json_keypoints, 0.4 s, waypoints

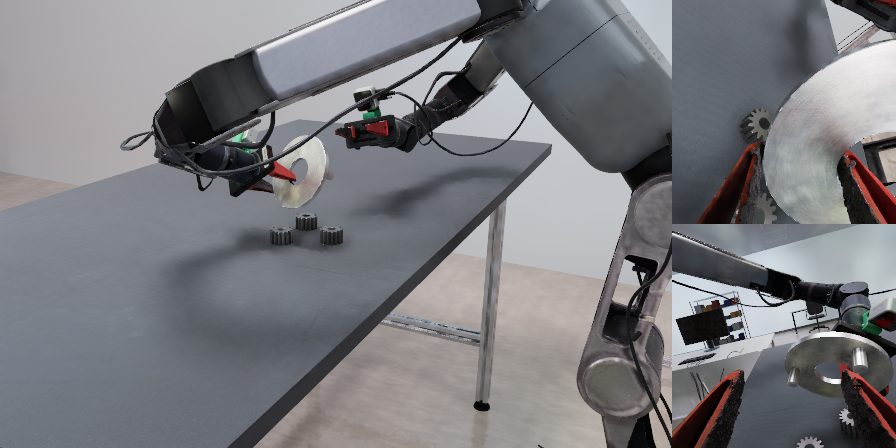R 287 -11 184, 6 98 20, 97 -1 -25, 57. L 376 115 101, -36 -82 -44, -80 4 59, 44. Camera -253 1179 437, 42 -85 -32, -90 -44 1
{"right": {"points": [280.0, -128.2, 159.9, 249.5, -10.6, 193.2, 323.9, -11.0, 174.3]}, "left": {"points": [419.7, 213.3, 153.9, 350.6, 115.8, 120.0, 402.1, 113.6, 82.1]}}

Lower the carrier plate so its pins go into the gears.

{"right": {"points": [280.8, -140.9, 166.4, 250.4, -23.0, 199.2, 325.6, -23.8, 180.2]}, "left": {"points": [424.5, 204.4, 165.2, 369.2, 114.3, 107.4, 385.3, 114.3, 95.5]}}
